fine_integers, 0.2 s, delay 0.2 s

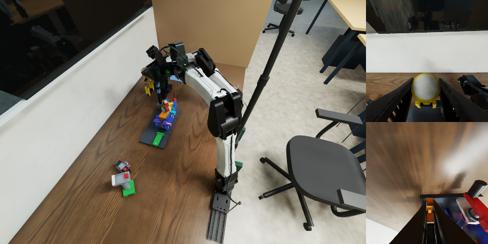R 475 -186 44, -1 25 -97, -100 1 2, 11. L 476 -50 353, 96 1 -26, 0 -100 -3, 45. Camera 117 508 782, 19 -59 -79, -95 -31 0
47491,-18589,4445,-20815,21094,2790,1132,47573,-5049,35304,-24768,254,-18906,4520

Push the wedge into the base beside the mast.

47400,-17522,4439,-20842,20950,2885,0,47574,-5050,35277,-24784,278,-18894,3381
